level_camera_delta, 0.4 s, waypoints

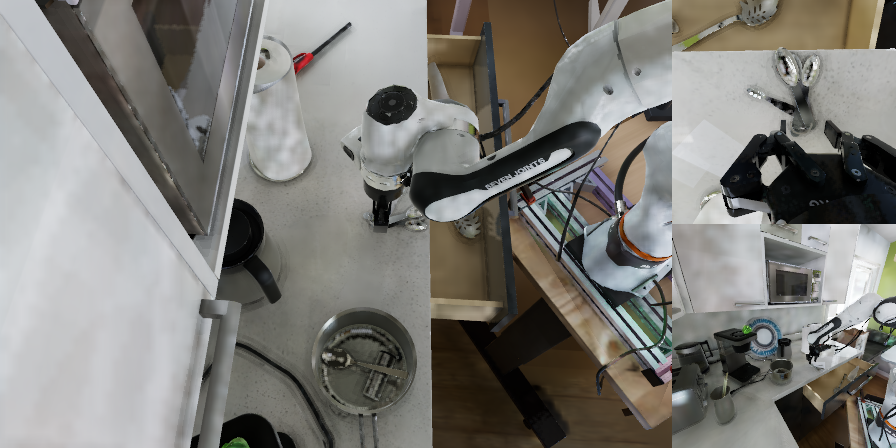R 81 909 467, 2 100 1, -9 1 -100, 58. Camera 948, -1 90 44, 100 1 0

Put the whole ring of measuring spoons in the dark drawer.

R495521500499499503499
